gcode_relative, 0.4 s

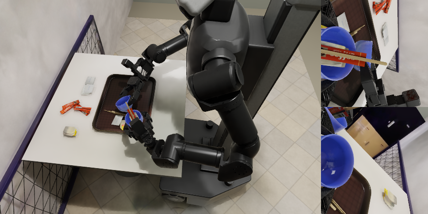R 405 35 95, 32 88 -34, 71 -46 -53, 84. L 331 110 107, 57 -75 -34, -70 -66 27, 84. Camera 93 697 1053, 10 -58 -81, -99 -16 0

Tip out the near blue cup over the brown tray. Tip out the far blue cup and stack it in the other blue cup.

T1 G91 G1 X5.3 Y-46.3 Z-6.1 A-3.3 B-7.7 C3.3 S69.6
T2 G91 G1 X18.1 Y-28.1 Z-2.9 A-4.7 B6.8 C2.3 S69.4
